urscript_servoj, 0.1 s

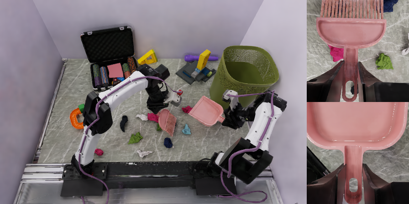R joints -37 70 64 -87 -39 -87, 182 -342 188, 37 52 -77, 77 -64 -7, 26. L joints -46 123 118 -77 26 56, 260 -37 149, -24 -39 -89, -95 27 14, 22. Camera -180 9 947, 52 -3 -85, -2 -100 3
servoj([-0.6544, 1.2146, 1.1220, -1.5182, -0.6842, -1.5215]) # right
rq_move(179) # right
servoj([-0.8036, 2.1499, 2.0559, -1.3479, 0.4564, 0.9761]) # left
rq_move(193) # left

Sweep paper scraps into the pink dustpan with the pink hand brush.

servoj([-0.7189, 1.2373, 0.9744, -1.4919, -0.6171, -1.7611]) # right
rq_move(255) # right
servoj([-0.8151, 2.1285, 2.1087, -1.3112, 0.4426, 1.0022]) # left
rq_move(255) # left
